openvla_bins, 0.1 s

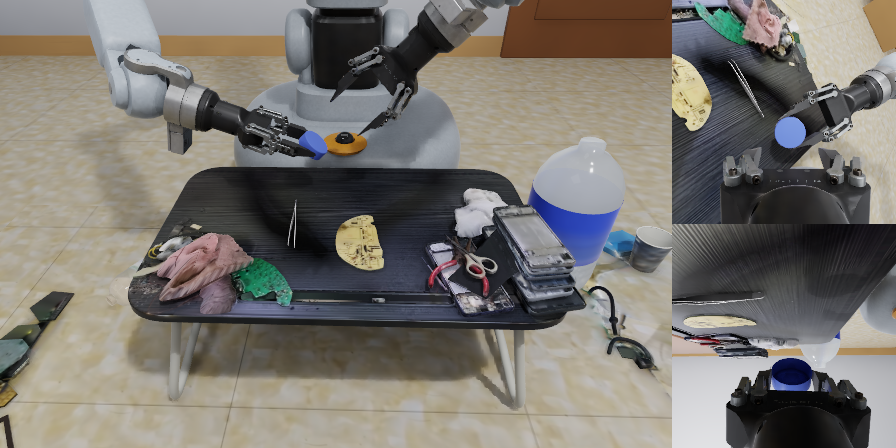R -41 -132 783, 95 31 7, 14 -61 78, 48. L 19 -177 750, -68 54 50, -62 -79 1, 70. Camera 716, -1 -81 -59

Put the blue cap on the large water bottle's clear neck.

128 128 128 128 128 128 87 123 131 128 130 127 126 176
